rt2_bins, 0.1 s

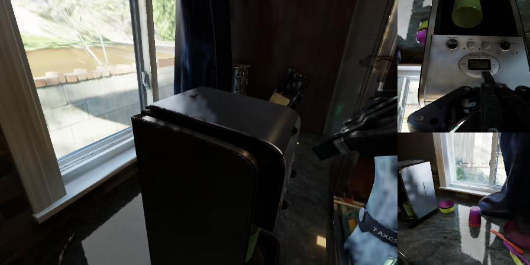R 200 243 316, 73 -4 -68, 4 100 -1, 0. Camera 240 538 446, 41 -83 -39, -90 -44 0

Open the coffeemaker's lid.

0 132 127 128 129 128 126 254
